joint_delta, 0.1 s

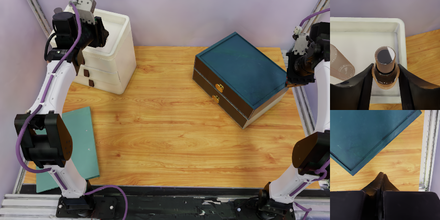R joints -11 97 108 -73 -4 -6, 363 -370 267, 48 -3 -88, -7 -100 0, 0. L joints 2 101 93 -7 19 3, 542 268 319, 92 -30 -25, -30 -95 3, 36. Camera -155 30 960, 51 1 -86, 2 -100 0

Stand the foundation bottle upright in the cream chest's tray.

L504536463605503509494
